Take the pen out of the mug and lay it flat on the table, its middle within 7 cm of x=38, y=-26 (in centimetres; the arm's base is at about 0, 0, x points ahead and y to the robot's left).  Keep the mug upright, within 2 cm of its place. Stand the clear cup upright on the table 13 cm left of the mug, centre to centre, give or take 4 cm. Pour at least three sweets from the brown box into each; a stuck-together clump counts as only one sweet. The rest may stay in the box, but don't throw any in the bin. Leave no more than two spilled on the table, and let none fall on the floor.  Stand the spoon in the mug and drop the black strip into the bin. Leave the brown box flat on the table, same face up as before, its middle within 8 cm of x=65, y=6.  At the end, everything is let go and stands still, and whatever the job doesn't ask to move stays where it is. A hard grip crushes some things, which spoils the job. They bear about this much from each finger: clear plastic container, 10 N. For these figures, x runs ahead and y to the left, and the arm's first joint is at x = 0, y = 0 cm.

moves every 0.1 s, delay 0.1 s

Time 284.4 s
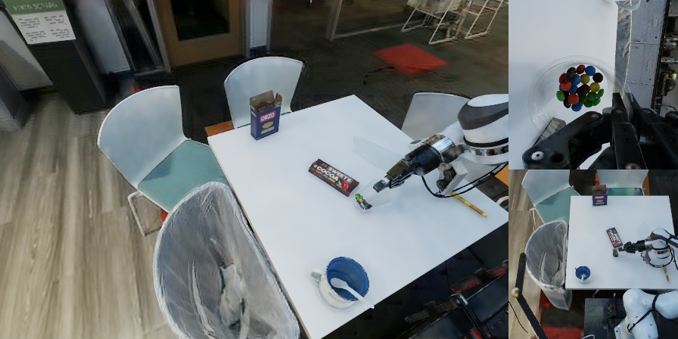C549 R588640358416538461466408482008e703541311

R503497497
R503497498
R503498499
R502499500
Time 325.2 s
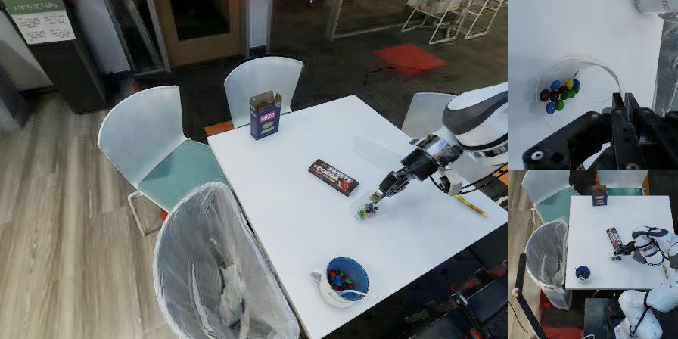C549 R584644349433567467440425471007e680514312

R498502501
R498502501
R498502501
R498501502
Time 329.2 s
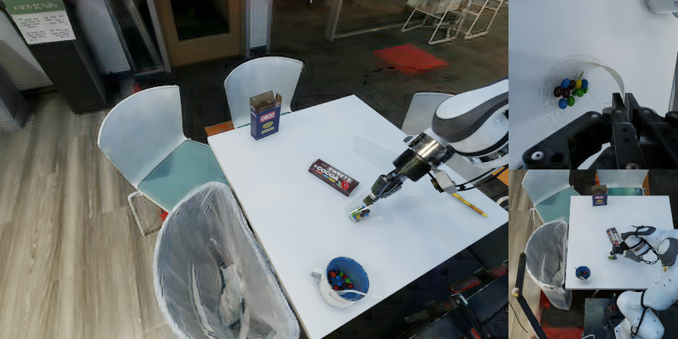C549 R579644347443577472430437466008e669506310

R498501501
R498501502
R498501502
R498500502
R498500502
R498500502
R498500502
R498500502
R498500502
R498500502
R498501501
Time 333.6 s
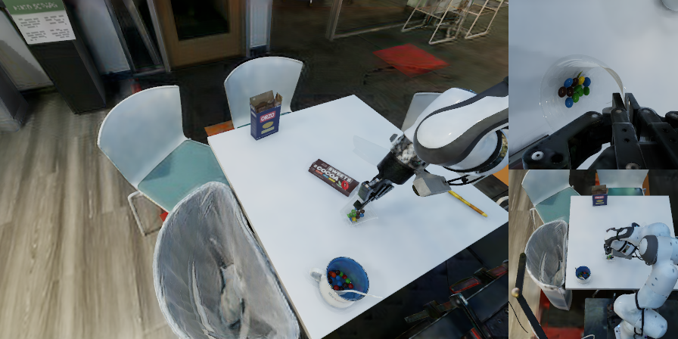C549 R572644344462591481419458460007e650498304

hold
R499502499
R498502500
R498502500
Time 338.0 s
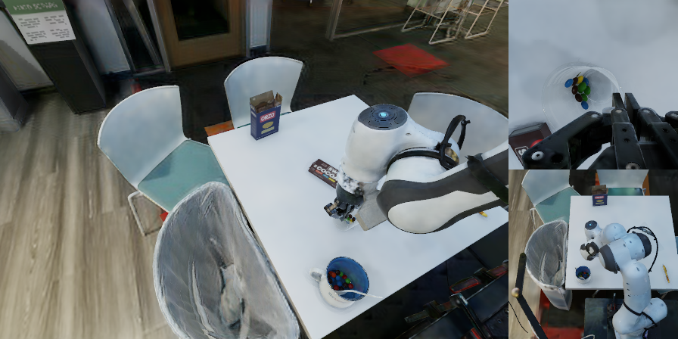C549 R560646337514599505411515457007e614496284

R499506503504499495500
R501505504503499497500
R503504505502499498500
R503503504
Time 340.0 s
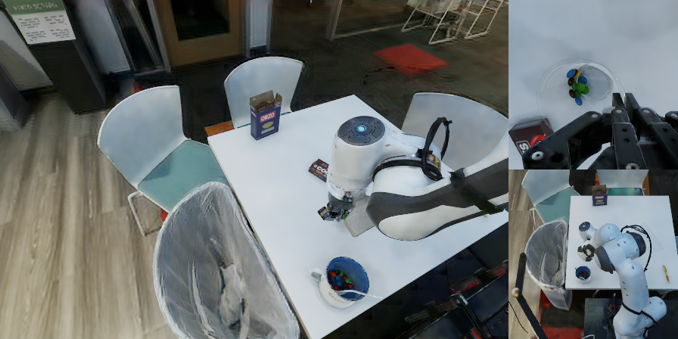C549 R559650339520597510413523457007e609500283

R500506501505500491500
R499505501506500488500
R498504500507500486500
R495504500507500486500
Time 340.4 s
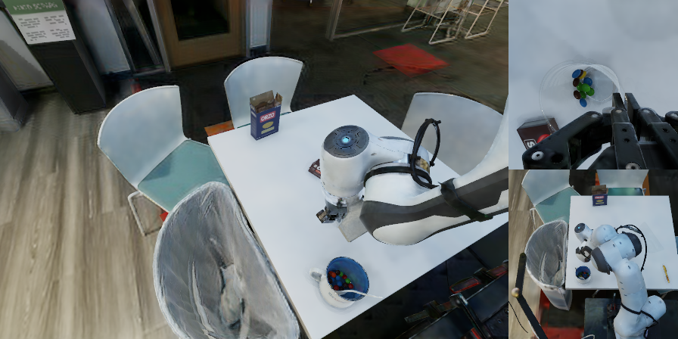C549 R560651339529595514415532458007e605502282

R494504500507500486500
R493504501506500488500
R493504501505500490500
R495502502504500493500
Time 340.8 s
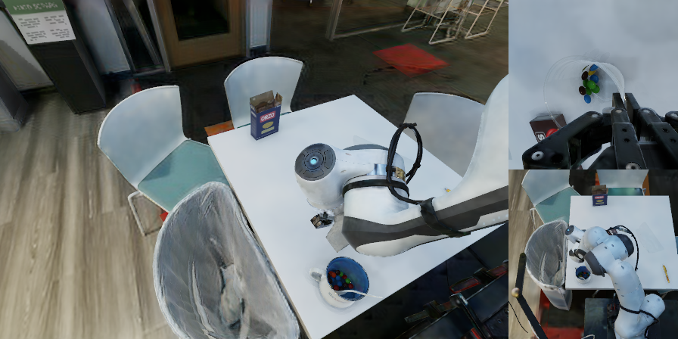C549 R558651338543588521421548461007e599506278

R497500502502500495500
R499497502
R499495501
R500495501
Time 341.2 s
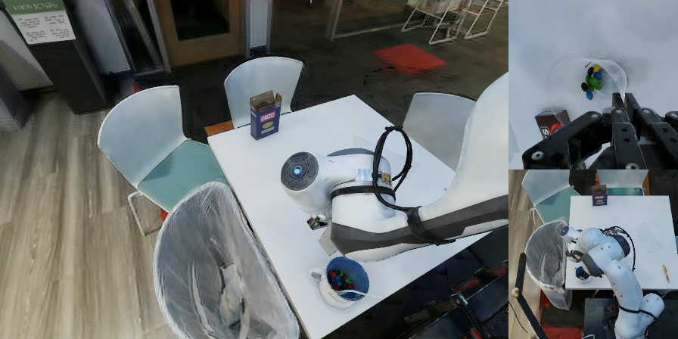C549 R557650338547585523423552462007e597508277

R500494500
R501492499
R501493498
R501494497
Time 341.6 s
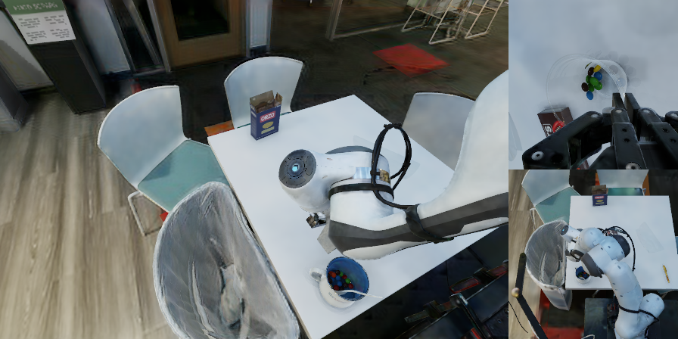C549 R557649339547585523423553463007e597508277

R501494497
R502495497
R502495497
R502496497
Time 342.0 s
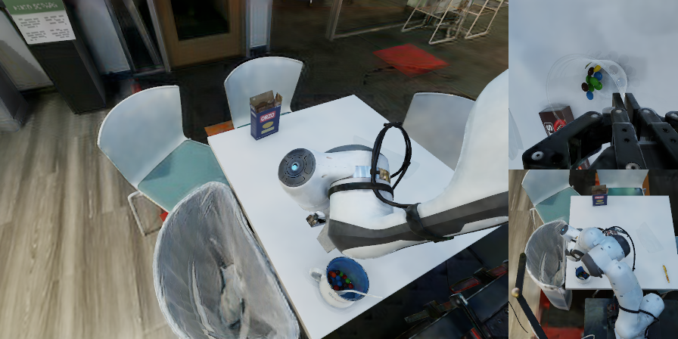C549 R557648339547585523423553463007e597507277

R502498496
R503500496
R503501496
R502501497
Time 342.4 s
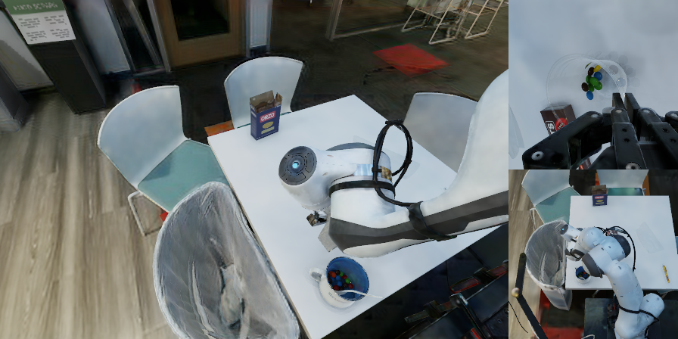C549 R557647339548585523424553462007e597507277

R500501498
hold
hold
hold
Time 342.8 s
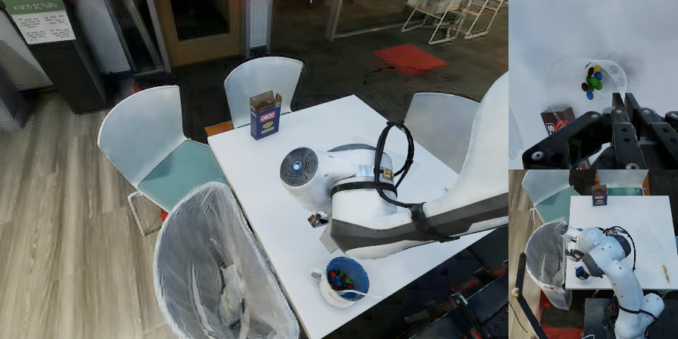C549 R558647338548585523424553462007e598506277

hold
hold
hold
hold
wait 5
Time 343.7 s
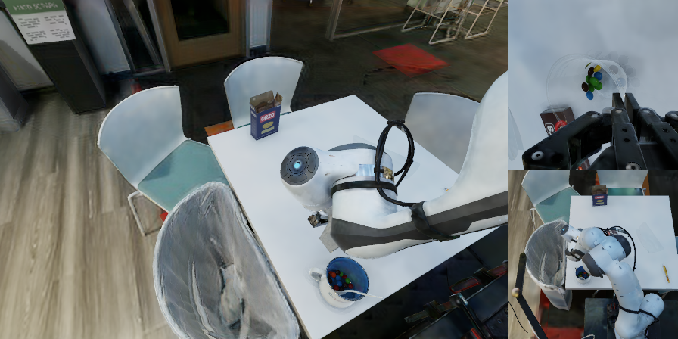C549 R557647338547585522424552462007e598506277

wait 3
R498500499
R497500498
R492500495
R488500493
R480499490
R475498488
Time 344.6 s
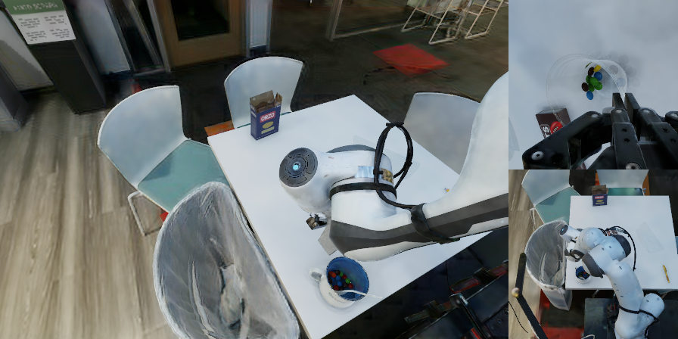C549 R555648336546586522423551461007e597506277

R469498485501501500500
R465499483
R462501481502502498500
R460503480502502497500
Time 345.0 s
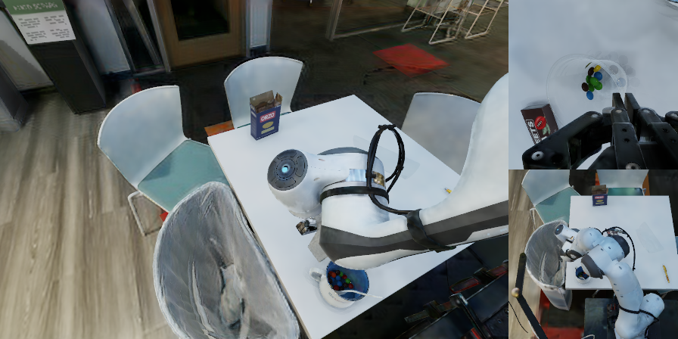C549 R547646331543588521422548459007e596507276

R459504479503502497500
R459505479503502497500
R460505479503503497500
R461506479503503497500
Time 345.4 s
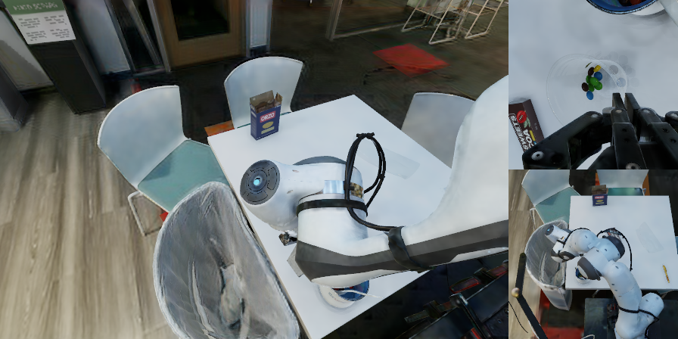C549 R534645323543588521422548458007e592511273

R463506479503503497500
R463506479503503498500
R465506479503503498500
R467506479503503497500
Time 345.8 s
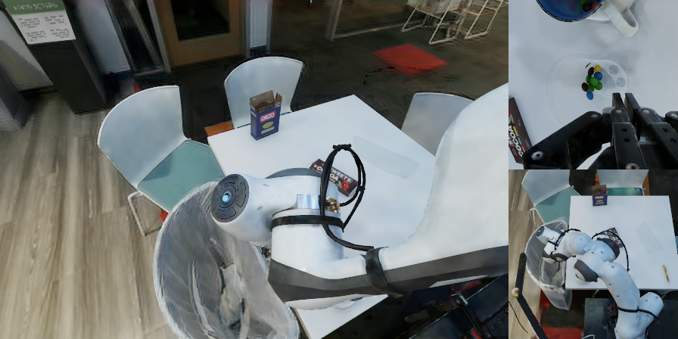C549 R524645316542588521422547458007e589515271

R471506481503503497500
R474507483503503497500
R479507487503503497500
R482507489503503497500
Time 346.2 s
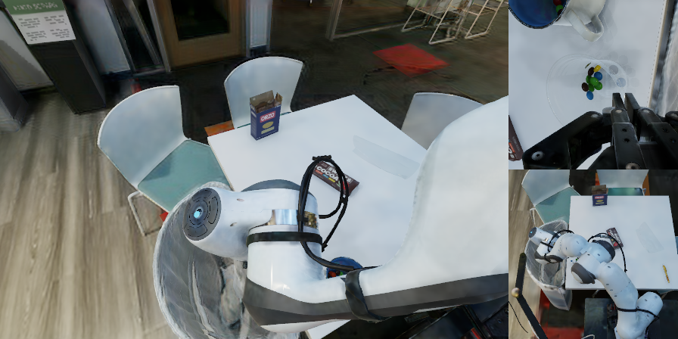C549 R517645310542588521422547458007e586519269

R487506493503503498500e487521490
R490506495503503498500e489518490
R495505498503503497500
R497505500503502497500
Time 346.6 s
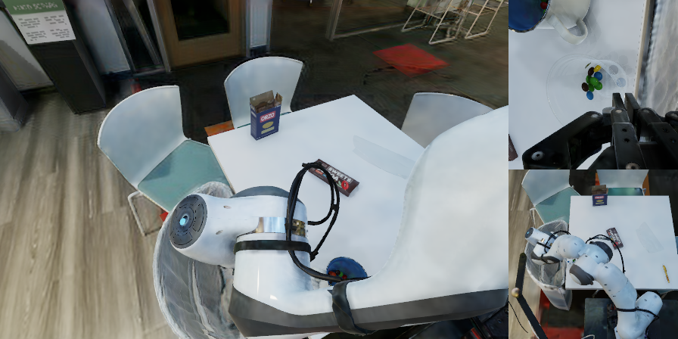C549 R513646307542589520422546459007e584522268

R499505502503502497500
R499504502503502497500
R500504502504502497500
R499504502503501497500
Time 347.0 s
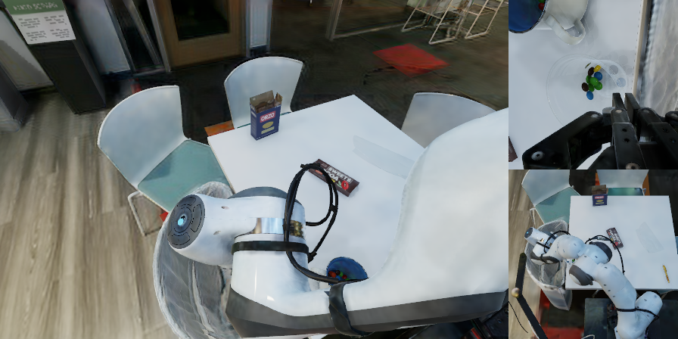C549 R513646308542588520422547459007e583523267

R499504501503501497500
R498504500502501498500
R499502500
hold
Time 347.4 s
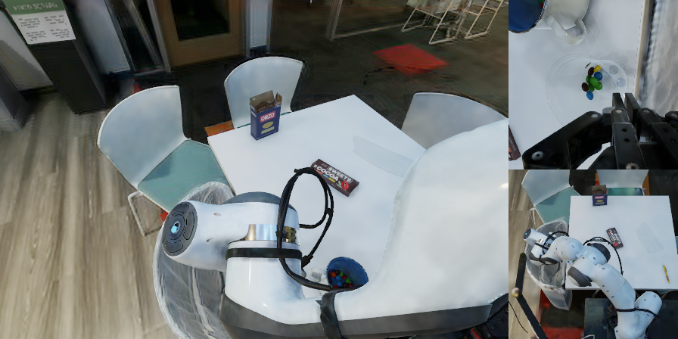C549 R513647308545587521423550460007e582525266

hold
R501498501
hold
hold
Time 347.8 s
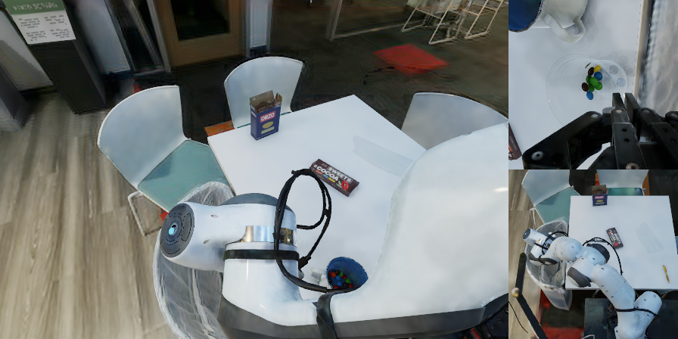C549 R512647308545587522422550461007e582526266

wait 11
R500498498
R500496497
R497492494
R495488492
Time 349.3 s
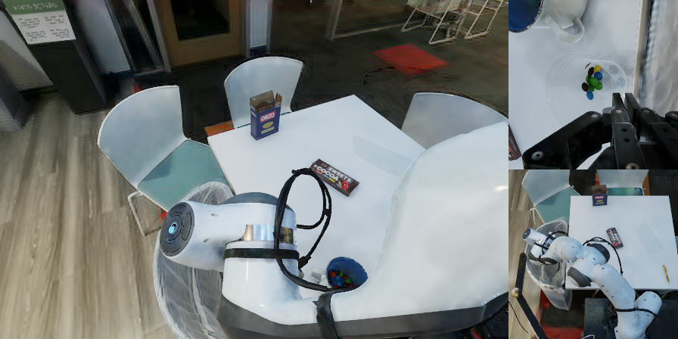C549 R512646308545587521422550461007e582525266

R494485487
R494482483500500501500
R497484479
R501487476
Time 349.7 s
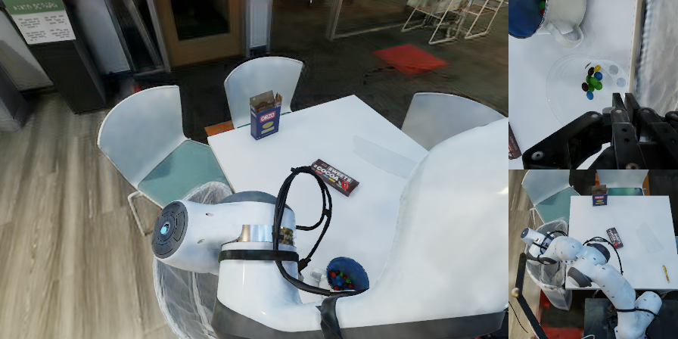C549 R510642303544588520422548460007e583523265

R508492472
R513496470
R516498469
R517499470
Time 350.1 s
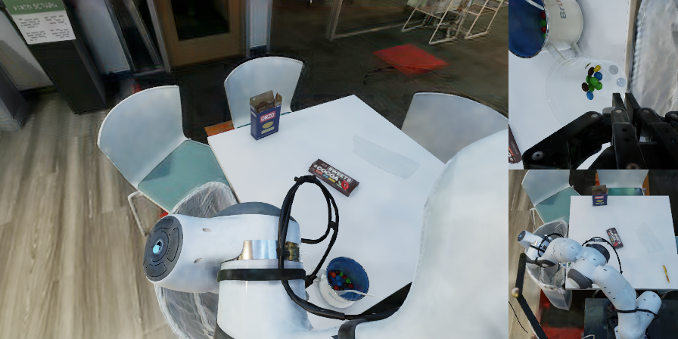C549 R513640295545587520422549460007e584519262

R516499471
R514500471
R513503474501500503500
R512505476501500503500
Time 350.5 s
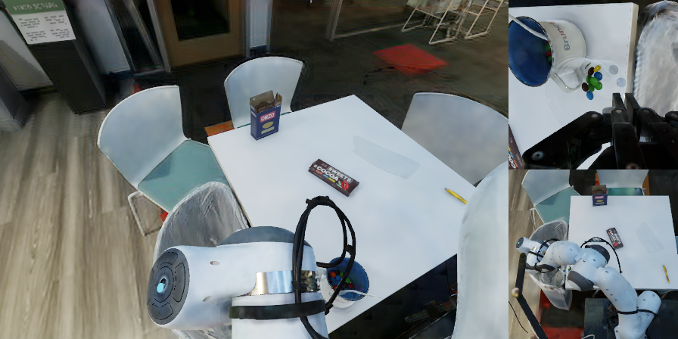C549 R517640287546587520423550461007e586515260

R510509483501500504500
R507513489501500504500
R504515495501500504500
R502517498501500503500
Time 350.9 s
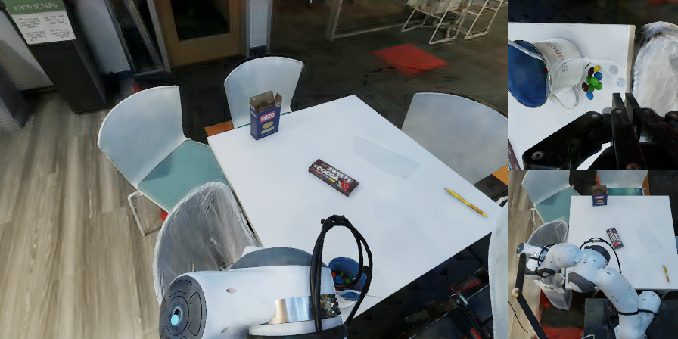C549 R520642281545587520422549460007e587512258

R500516500501500503500
R498516501501500503500
R496515502501500503500
R495515503501500503500
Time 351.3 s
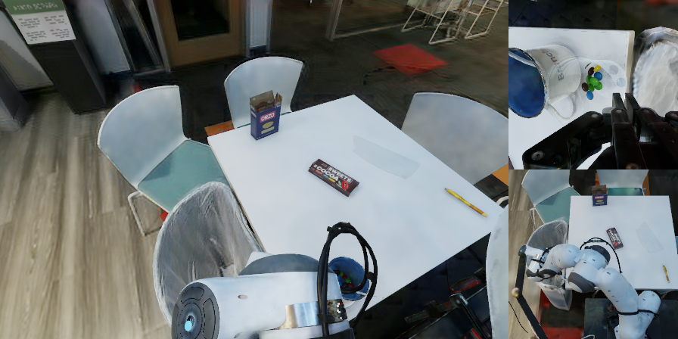C549 R522646280544588519422548460007e587512258

R494514504501500503500
R494515504501500503500
R493514505500500504500
R494514505499500506500
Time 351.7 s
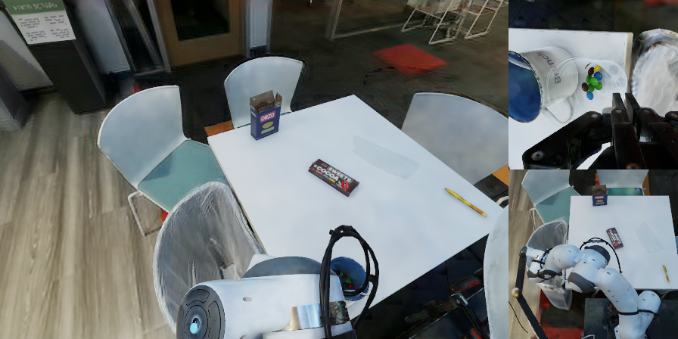C549 R522648280543588519421547460007e587512258

R494512506498500508500
R495510505497500509500
R497506504497500509500
R498502503496500509500
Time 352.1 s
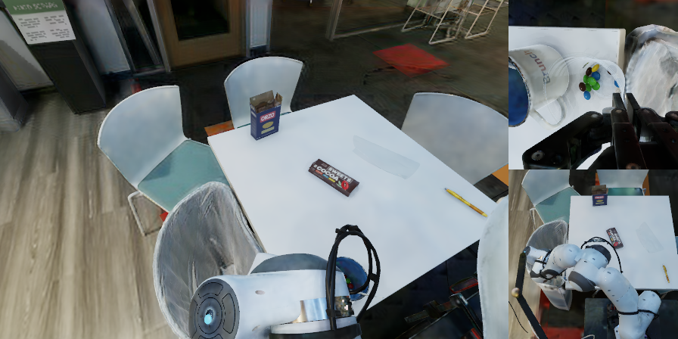C549 R521651281537591517418541460007e588512259

R499500501496500509500
R499500500496499509500
R499500500497499508500
R499500500497498506500
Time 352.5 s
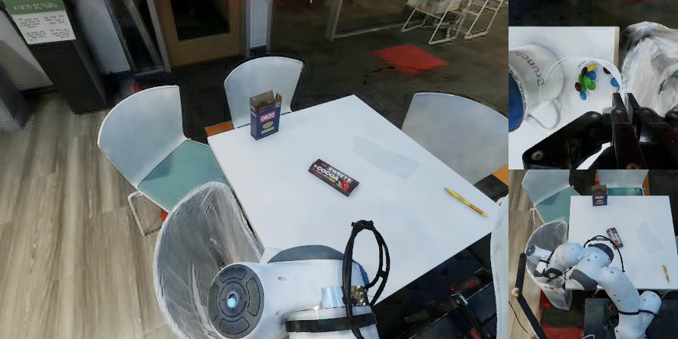C549 R521651281531594514415534460007e590509261

R498500500498498504500
R497500500498498503500
R497500500498498503500
R496500501498498502500
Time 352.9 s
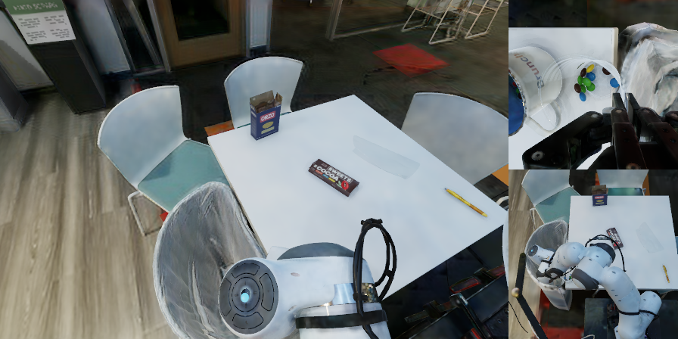C549 R522651281529595513414532460007e591508261

R498500501
R498500501
hold
hold
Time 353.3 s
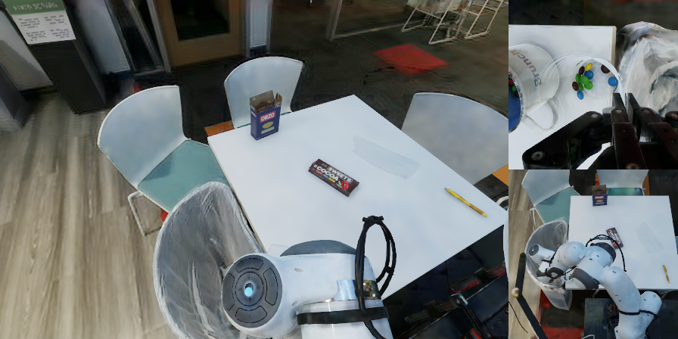C549 R521651281527595512414530458007e591508261

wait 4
R499500500
R498500500
R497500499
R496500499
R496500499
R496500499
R496500500
R496500500
R496500501
R497501501
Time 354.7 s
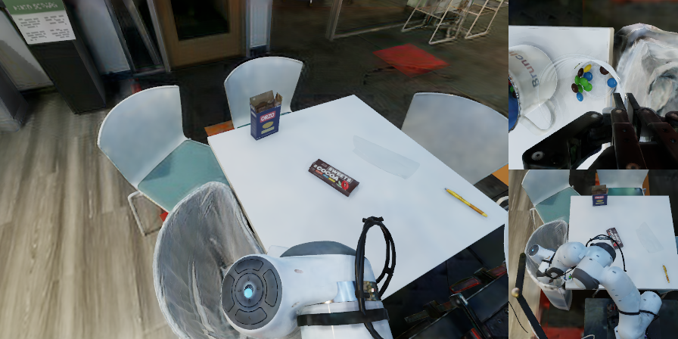C549 R520651281527596512414529457007e591508261

R498501500
hold
R500502500
R500502500
R501502500
R500502500
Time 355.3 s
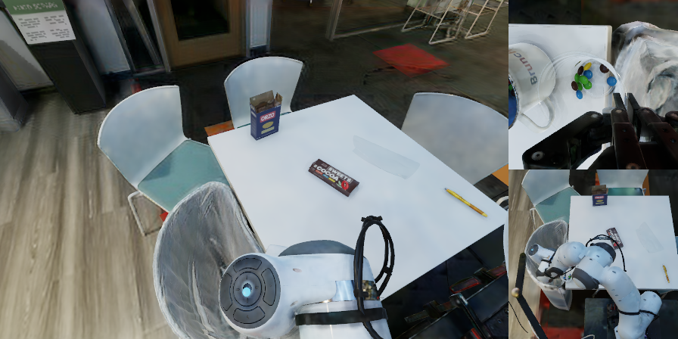C549 R520651281527596512414529458007e591508261

hold
hold
hold
hold
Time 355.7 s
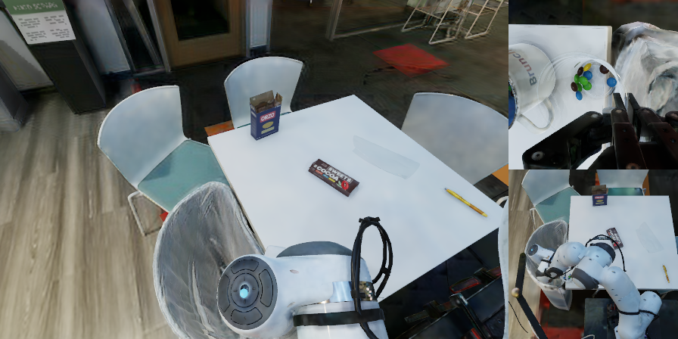C549 R520651281527595512415530457007e591508261

hold
hold
R501500500501500501519
R501500500501500501519
R501500500501500501516
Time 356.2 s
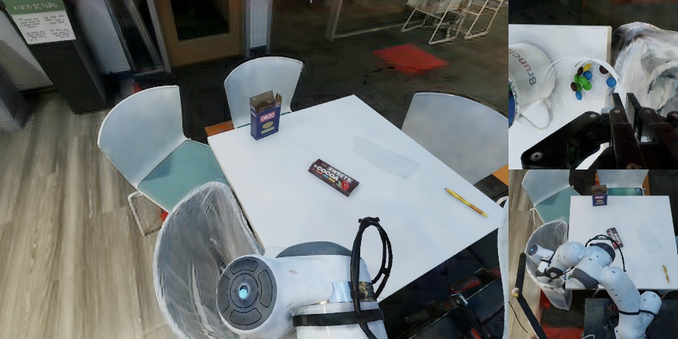C549 R520651281527595512415530457019e590508261

R501500501501500501507
hold
hold
hold
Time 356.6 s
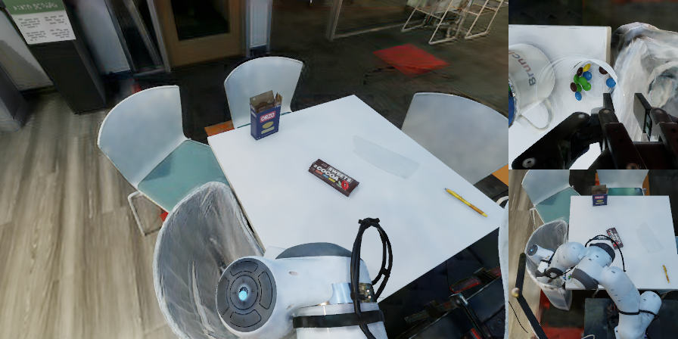C549 R520651281527595513415530458026e590508261

hold
hold
hold
hold
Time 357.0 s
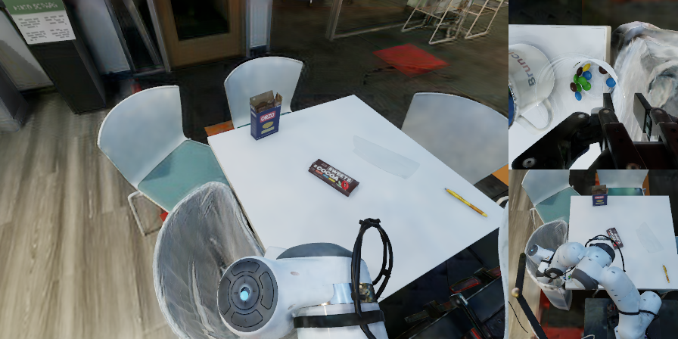C549 R520652281527596513414530458026e590508261

R501498501
R501497501
R499493500
R498489499
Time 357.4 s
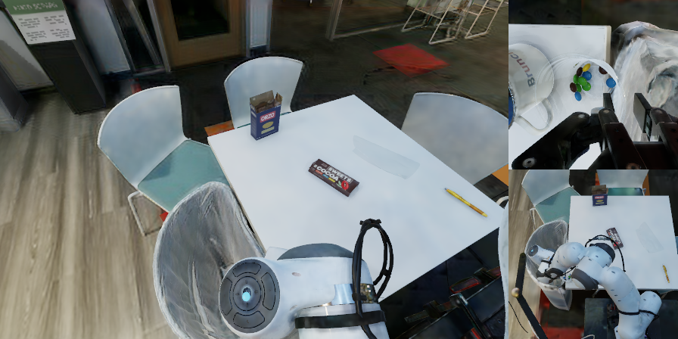C549 R520652281526596513414529458026e591508261

R496479497
R494470496
R496456497499500499500
R498446499498501500500
